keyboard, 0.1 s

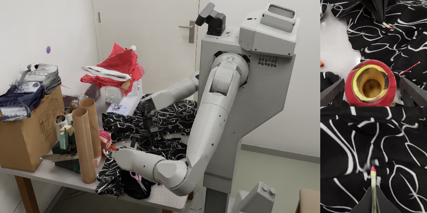R -44 1297 1523, 19 85 -49, -94 0 -35, 5. L -118 1254 1384, 28 64 71, 93 0 -37, 70. Camera 1323, 0 56 83, 100 0 0

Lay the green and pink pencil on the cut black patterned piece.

R> d3 r15 w6 e1 x5 L> x42
